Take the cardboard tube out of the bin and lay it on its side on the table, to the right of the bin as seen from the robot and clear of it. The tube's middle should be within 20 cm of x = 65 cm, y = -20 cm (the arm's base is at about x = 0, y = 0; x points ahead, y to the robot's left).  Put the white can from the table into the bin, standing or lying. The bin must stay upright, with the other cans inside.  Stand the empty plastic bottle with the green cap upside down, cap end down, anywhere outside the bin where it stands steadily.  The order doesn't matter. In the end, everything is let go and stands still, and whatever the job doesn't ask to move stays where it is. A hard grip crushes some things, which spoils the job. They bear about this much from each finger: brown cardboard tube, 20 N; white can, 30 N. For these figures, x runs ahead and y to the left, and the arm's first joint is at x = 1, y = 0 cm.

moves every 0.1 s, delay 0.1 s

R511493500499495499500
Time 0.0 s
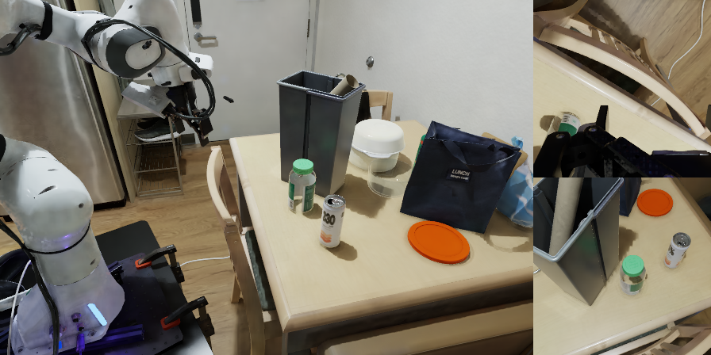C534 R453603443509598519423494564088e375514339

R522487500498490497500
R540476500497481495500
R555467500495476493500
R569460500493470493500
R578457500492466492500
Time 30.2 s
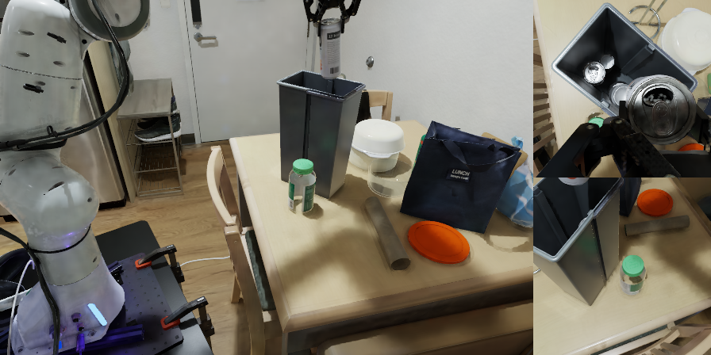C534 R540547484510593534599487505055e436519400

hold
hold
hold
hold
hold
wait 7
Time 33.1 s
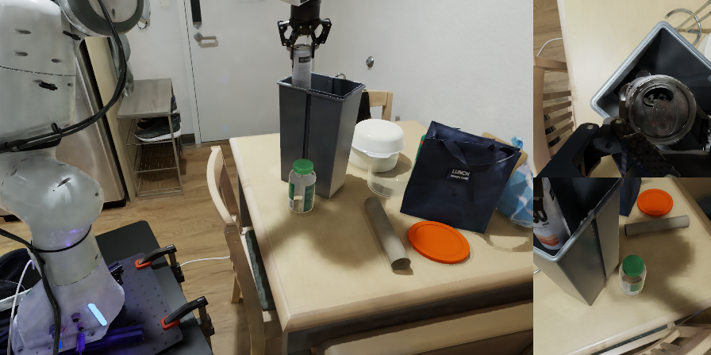C534 R525570499500596529600497509055e431519404

R505538503495503505500
R503530502496503504500
R503524501497503503500
R503519500498502502500
R503517500
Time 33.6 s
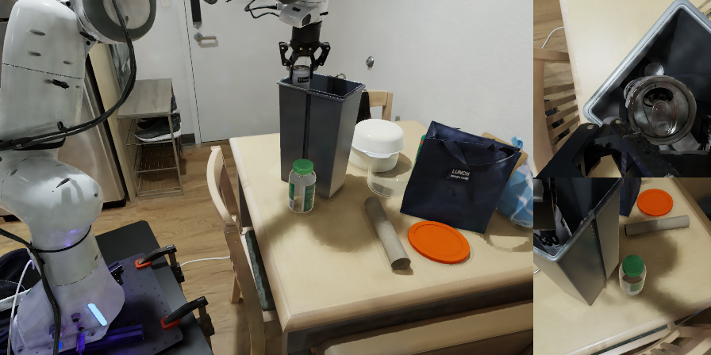C534 R524582499496597524600502508055e433522408

R504516500
R505516500
R505512501
R505507501
R505503501
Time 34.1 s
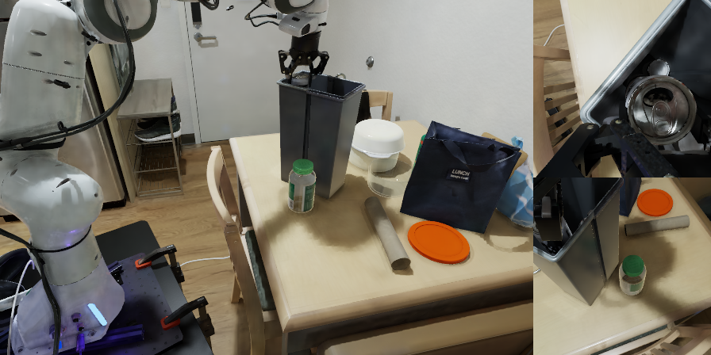C534 R524587499495597523600504507055e433522408

R505500502
R504500501
R504500501
R503500500
R502501500
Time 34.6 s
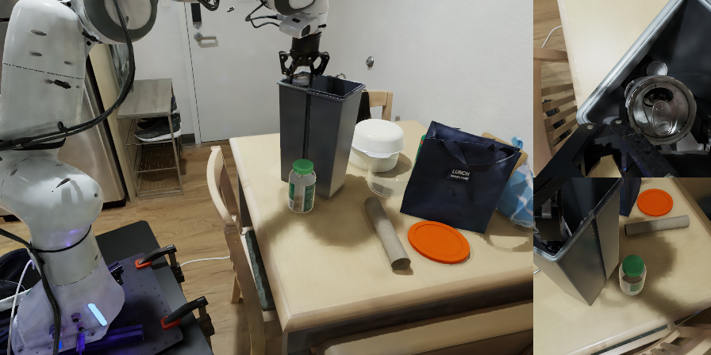C534 R524587499496597524600503507055e433522408

hold
hold
hold
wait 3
R501500500500501500510
R501500500500500500510
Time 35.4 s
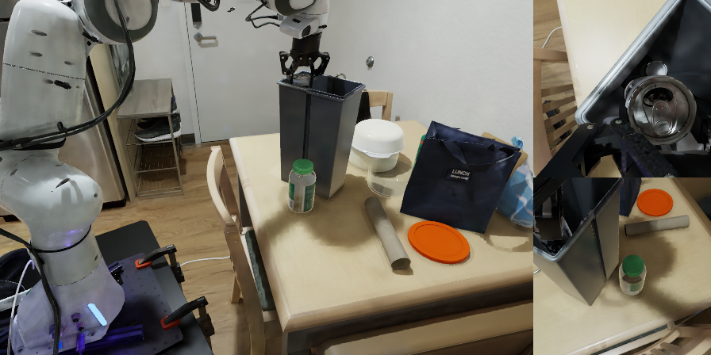C534 R524587499496597524600503506057e434522408

R501500500500500500507
hold
R501492500
R501484500
R501476499
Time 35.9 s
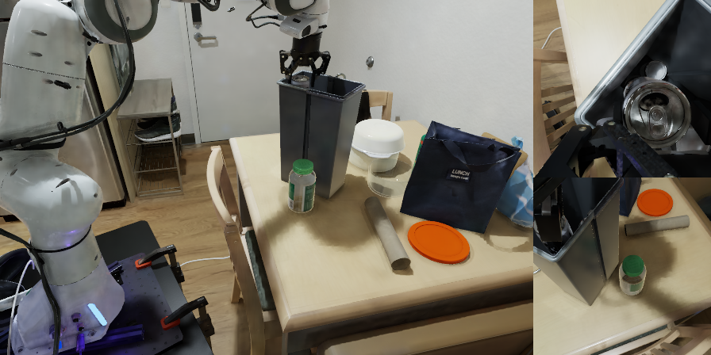C534 R525585499496597524600502506064e434522408

R499472497
R500467487499500501523
R502463477500500502523
R514469457506499502520
R525475441511498503510
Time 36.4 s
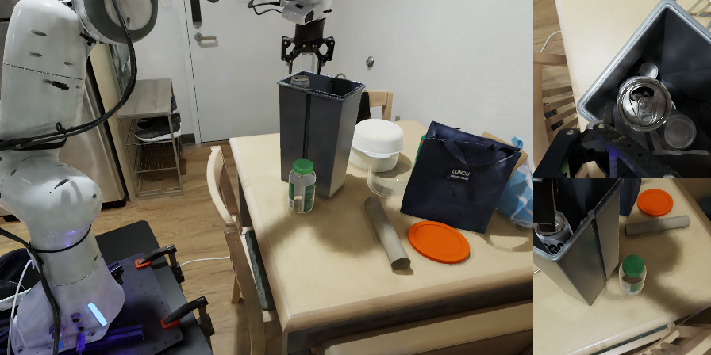C534 R528576496498596526600501505087e435521405

R533484427518496505500
R536492420522495505500
R535501419526495505500
R532507421529495504500
R521521427534494504500
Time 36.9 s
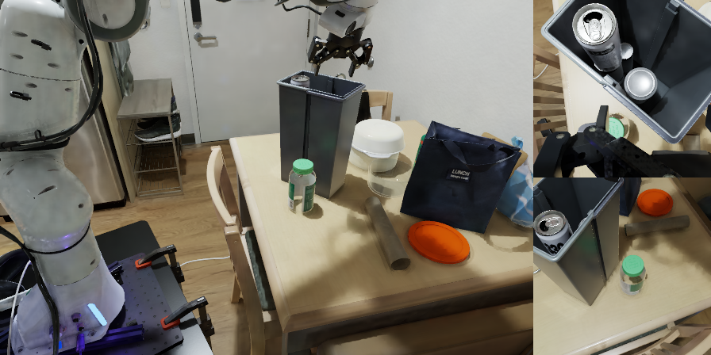C534 R548573465491584554600505508088e440518391

R512533430537494504500
R493549440540494504500
R479559450541494505500
R469567461541494504500
R465571469540494504500
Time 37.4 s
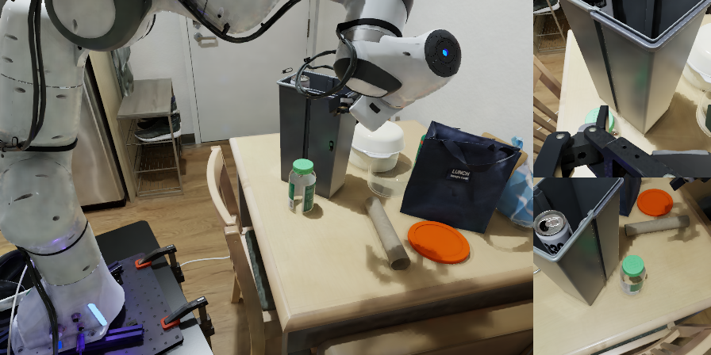C534 R549591443484552584599506515088e447520382

R467575477536495503500
R470576483533496502500
R474577490527497501500
R477578496523497501500
R479577502519497500500
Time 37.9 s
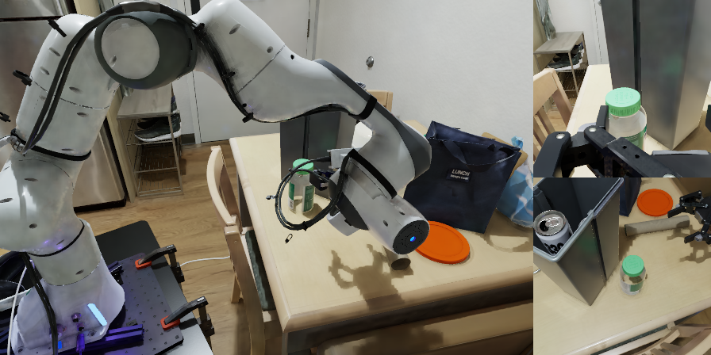C534 R538623434479516597598504520088e463533378

R481575506516497500500
R485559516512497499500
R488544525510497499500
R491522532507498498500
R493507535505498498500
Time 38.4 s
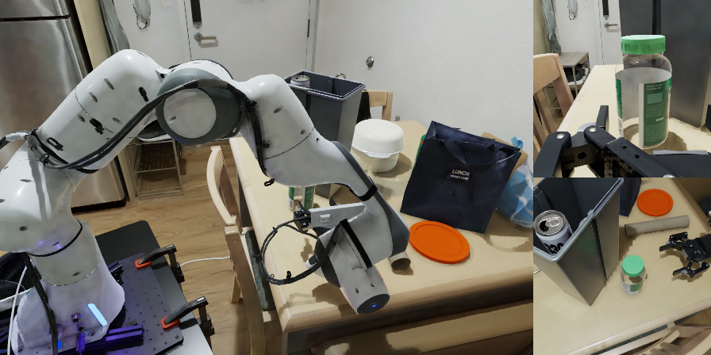C534 R531648440478502598598502522088e474550378

R496498525503498498500
R499496515
R500498507
R501499503
hold
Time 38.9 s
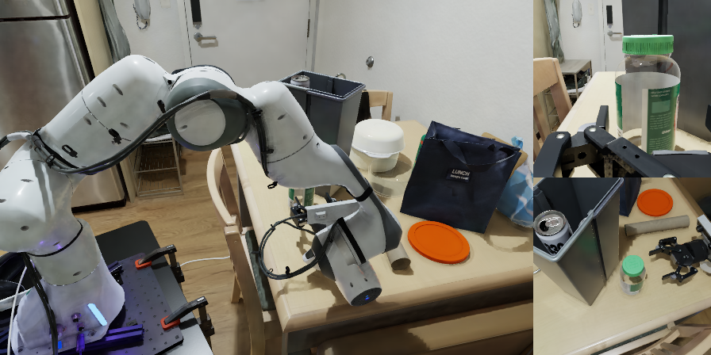C534 R530647446477499597597501523088e475553380

hold
hold
hold
hold
hold
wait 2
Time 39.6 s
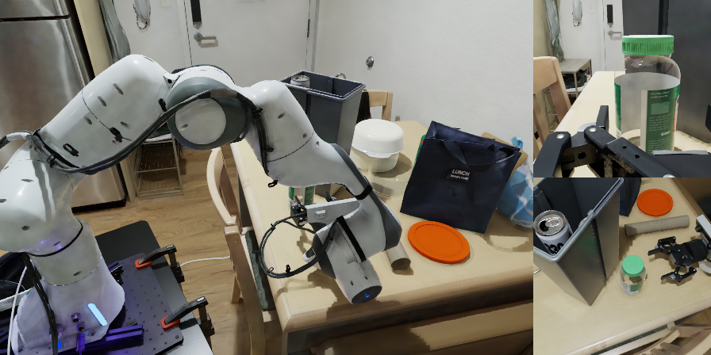C534 R530648446476499597597500524088e475553381

hold
hold
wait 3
R496497512
R492495524
R490495532
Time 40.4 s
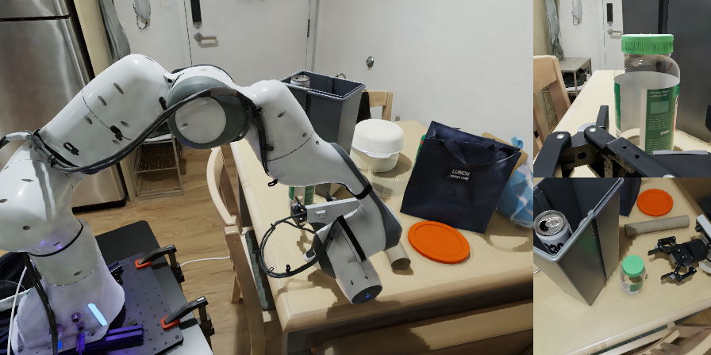C534 R530647448477500597597500523088e475552382

R488495536
R487496535
R488496532
R489497529
R489497528
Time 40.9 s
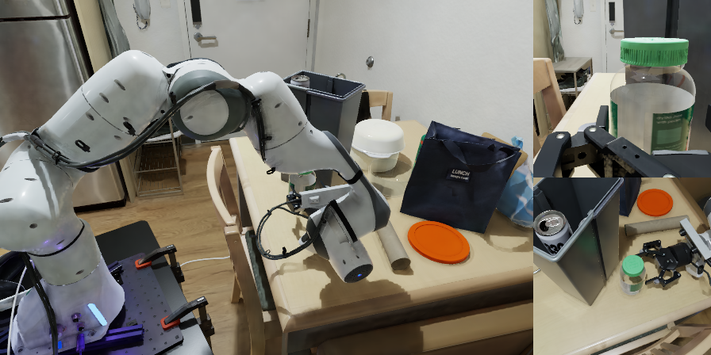C534 R527647461475500597597499525088e473551387

R492497518
R494496510
R496496503500502501482
R497496499500502501482
R497496499500502501486
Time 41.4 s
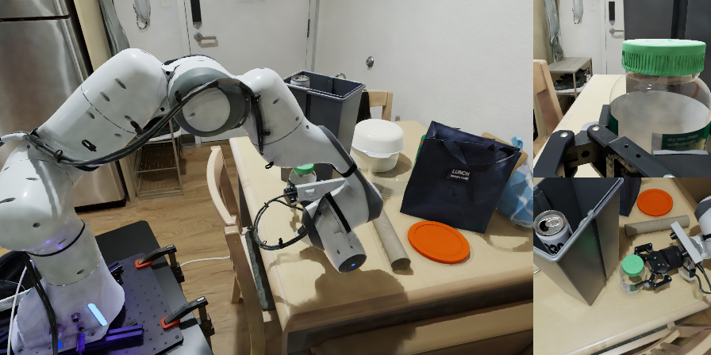C534 R526647466476500597597499524078e472551389

R497496499500501501492
R497482499501501496492
R498468499503501490492
R501463491505501482490
R503464483506500475490
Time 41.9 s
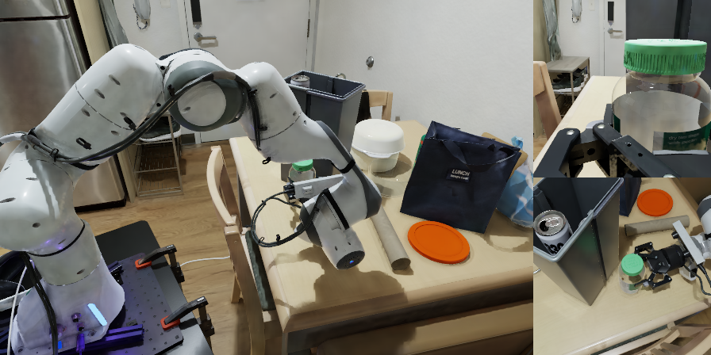C534 R525642466477500597597491523078e471547388

R505475468508500468490
R506487455509499463490
R507495442510498456490
R507497434512497450490
R508497429514496445490
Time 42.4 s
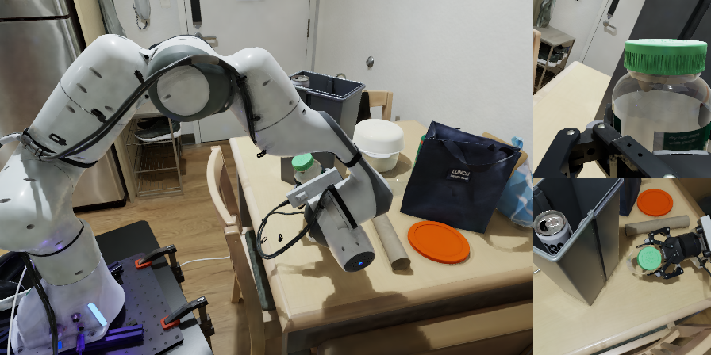C534 R531636449480501598577438516078e469542380

R509496427514496442490
R511495426514495440490
R513496427514495439490
R513498429514494438490
R513502430514493438490
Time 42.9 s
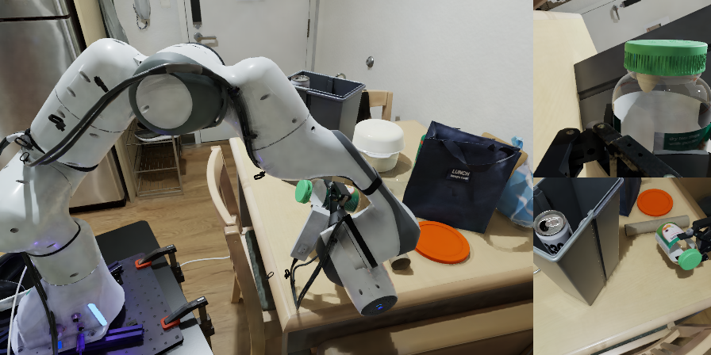C534 R536633425483501598518402504078e471543369

R510507440514493438490
R508512449514493438490
R506515457514493438490
R505516461514492438490
R505515464514492439490
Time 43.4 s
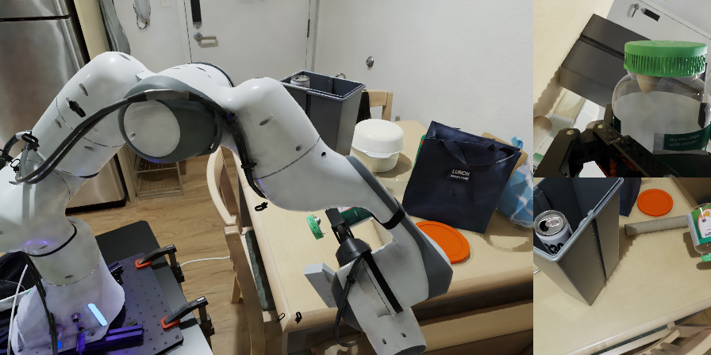C534 R540634406483501599442419491078e473547359

R505513464514492440490
R505512466513493445490
R504511467512493450490
R502515472511493458490
R501520476510493464490
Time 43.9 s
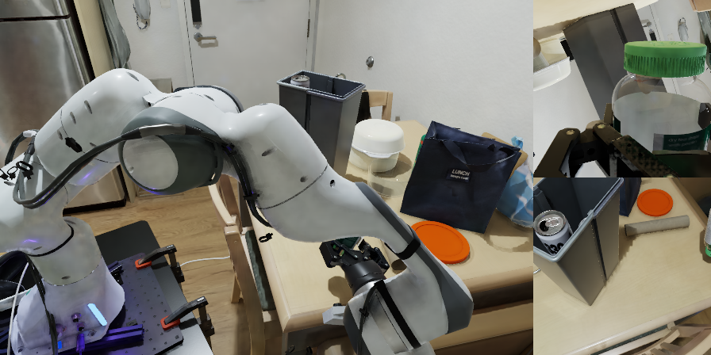C534 R543638394483502598403480483078e475555352

R499532484507493475490
R497543489505493483490
R495542493504493490490
R496539495503493494490
R497533495502494496490
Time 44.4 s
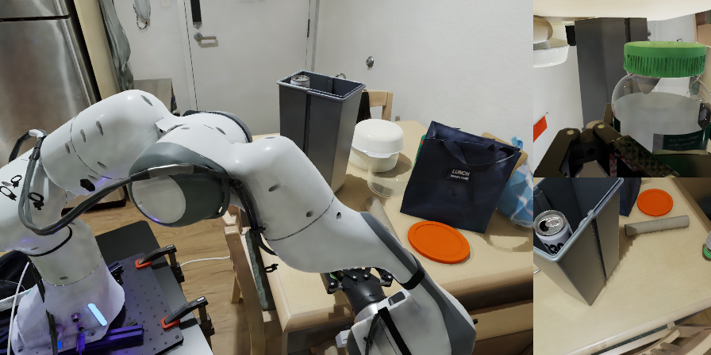C534 R544648392482501598402497482078e477563349

R497528494501494497490
R497519494501494498490
R497513493501494498490
R497509494501495498490
R496507494501495498490
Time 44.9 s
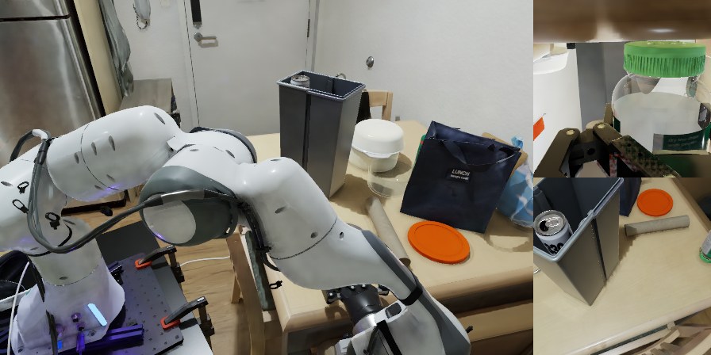C534 R544654392481500598402498481078e479569348

R495506494501495498490
R495506494501495498490
R496504495501495498490
R499502496501497499490
R500500497
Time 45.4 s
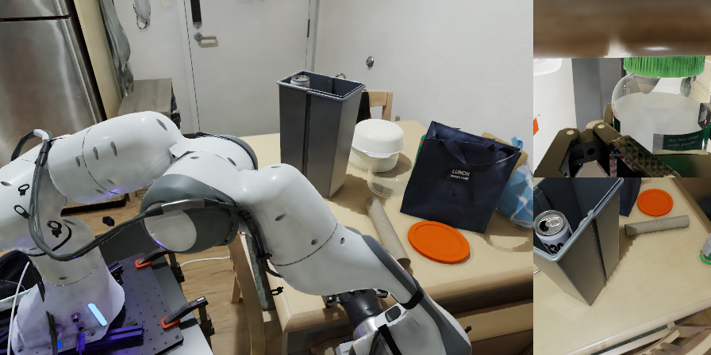C534 R543655391478500597403499478078e479571347

hold
hold
hold
hold
hold
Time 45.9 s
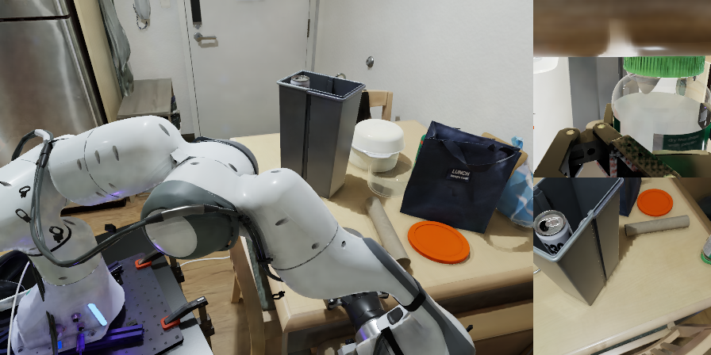C534 R543655390477500597403500477078e479572347

hold
R500500501500500500514
R500500501500500500510
R500500501500500500510
hold
R502500495
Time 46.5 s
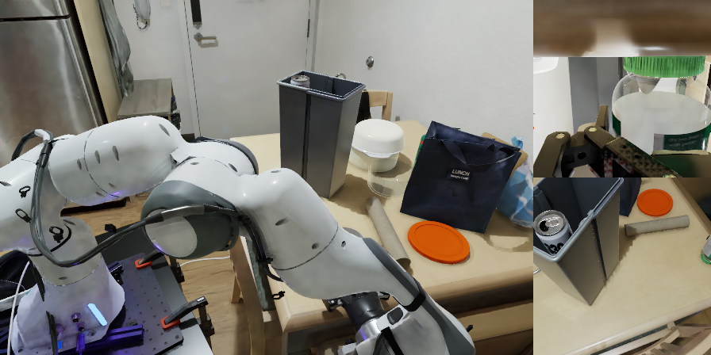C534 R543655390477500597403500477088e479573347

R503500489
R505500483
R505500478
R506499471
R508499465
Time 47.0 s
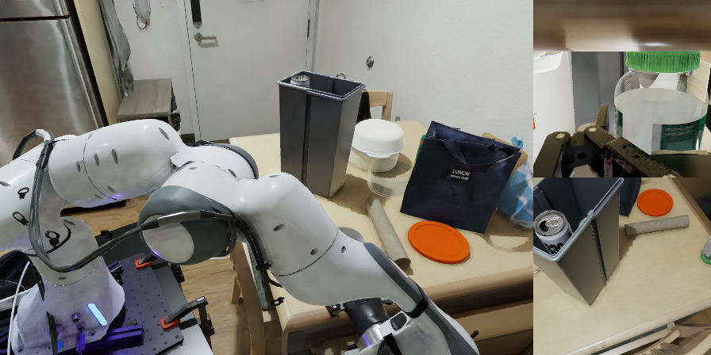C534 R544655385478500597403501478088e478574344

R509491459
R510484456
R509477461
R508473468
R505481481
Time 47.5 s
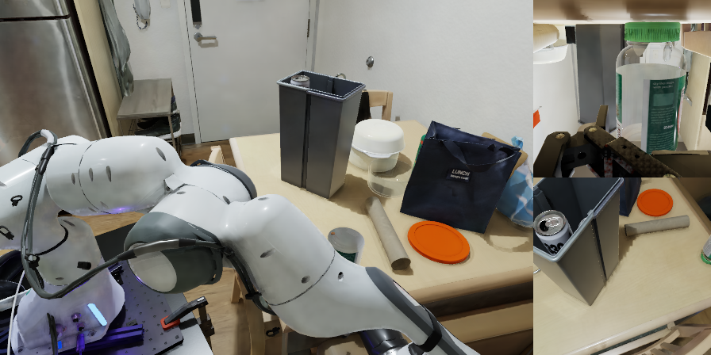C534 R547649370479499598402501479088e477578338

R503489492
R501496499
R500499502
R499500502
R499500502
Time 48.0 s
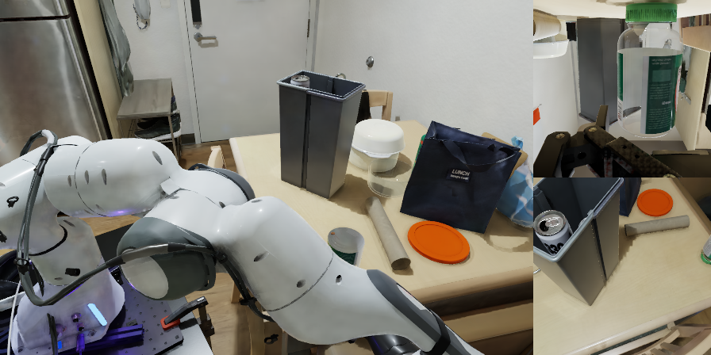C534 R548646368478500597403501478088e476579336

R500500502
hold
hold
hold
hold
